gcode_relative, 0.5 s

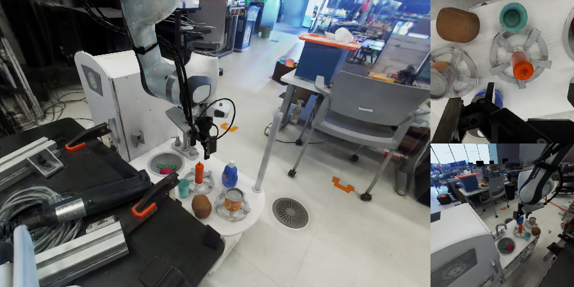R 613 43 172, -2 -1 -100, 21 98 -1, 87. Camera 176 -353 668, 64 48 -61, 65 -75 9

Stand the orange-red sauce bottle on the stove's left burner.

G91 G1 X0.1 Y-0.1 Z0.2 A0.0 B0.0 C0.0 S86.7
